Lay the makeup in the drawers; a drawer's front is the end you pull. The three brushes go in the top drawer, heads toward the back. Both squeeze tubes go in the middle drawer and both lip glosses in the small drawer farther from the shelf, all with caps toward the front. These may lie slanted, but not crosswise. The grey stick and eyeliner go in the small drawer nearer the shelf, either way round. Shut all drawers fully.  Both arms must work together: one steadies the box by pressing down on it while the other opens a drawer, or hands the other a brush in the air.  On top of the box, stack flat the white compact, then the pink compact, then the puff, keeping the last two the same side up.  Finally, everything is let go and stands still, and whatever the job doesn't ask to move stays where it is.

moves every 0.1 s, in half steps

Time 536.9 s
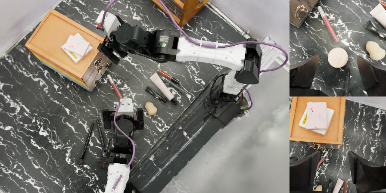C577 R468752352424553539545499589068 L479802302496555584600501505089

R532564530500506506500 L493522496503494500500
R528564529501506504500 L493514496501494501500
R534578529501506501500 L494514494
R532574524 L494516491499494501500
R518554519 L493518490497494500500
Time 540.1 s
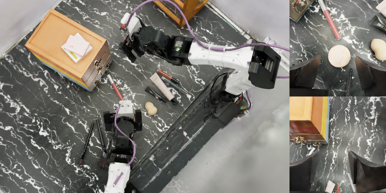C577 R481771360424548544550500586068 L478806301493556583600502507081

L501510504
L503506506
L500508506
L500508506
L499504507
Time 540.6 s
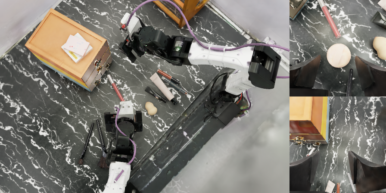C577 R481771361424548544550500586068 L479810300493556583600502507081

L499506507
L500506508
L500504508
L499508507
L499508507
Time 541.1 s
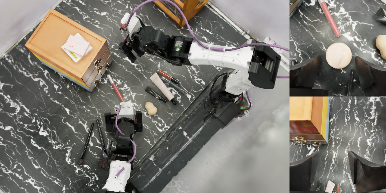C577 R481771361424548544550500586068 L479812301493556583600502507081

L499506507
L500508506
L499514501
L500500500
L500500500500500500500
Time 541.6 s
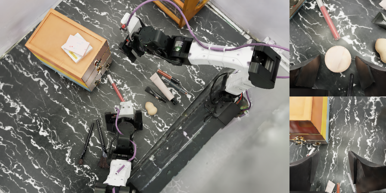C577 R481771361424548544550500586068 L479813302494553585600501507081

hold
hold
L500502497497500500466
L500500497497500500466
L499502496499500501474
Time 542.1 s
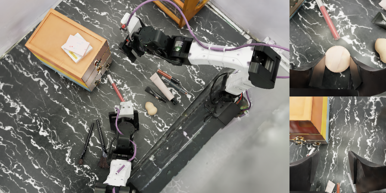C577 R481771361424548544550500586068 L479813302494553585600500507054

L497500497499500501494
L497500497499500501494
L497500497499500501494
L497500497499500501504
L499500499
L499502499
hold
